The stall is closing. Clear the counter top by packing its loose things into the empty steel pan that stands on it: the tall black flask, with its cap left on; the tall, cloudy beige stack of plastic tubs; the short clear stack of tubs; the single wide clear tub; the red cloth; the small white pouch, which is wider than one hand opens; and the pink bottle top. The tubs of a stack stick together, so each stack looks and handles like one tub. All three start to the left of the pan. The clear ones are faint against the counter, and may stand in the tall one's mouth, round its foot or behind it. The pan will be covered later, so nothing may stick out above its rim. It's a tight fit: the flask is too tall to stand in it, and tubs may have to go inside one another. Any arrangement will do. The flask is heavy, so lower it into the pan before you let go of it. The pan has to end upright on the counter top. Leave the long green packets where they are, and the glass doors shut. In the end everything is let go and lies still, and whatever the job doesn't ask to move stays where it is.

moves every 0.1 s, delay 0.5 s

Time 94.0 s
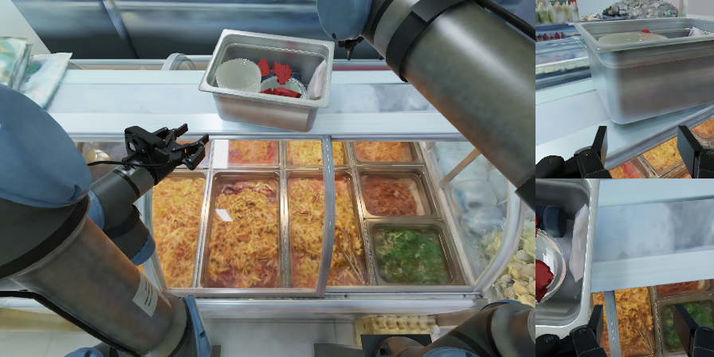C561 R556603381510596527599493491061 L457641363550526582585500448061

R512494487
R506498494
hold
hold
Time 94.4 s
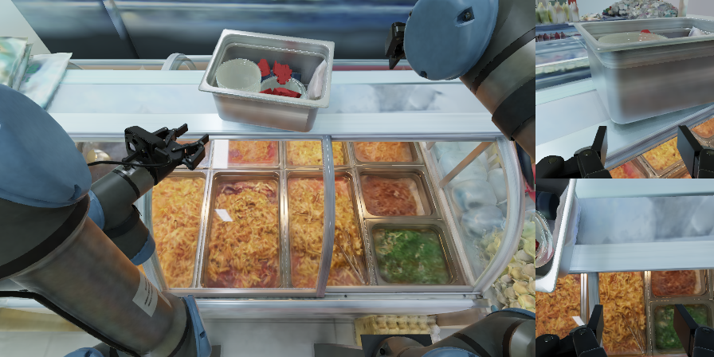C561 R571595364502593535600499497061 L457641363550526582585500448061

hold
hold
hold
hold
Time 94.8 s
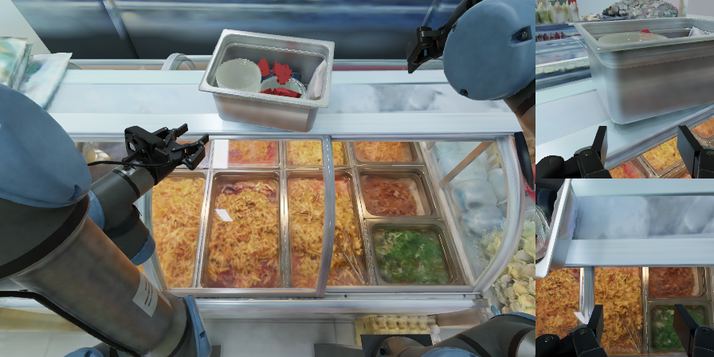C561 R575592359500593538600500500061 L457641363550526582585500448061

hold
hold
hold
hold
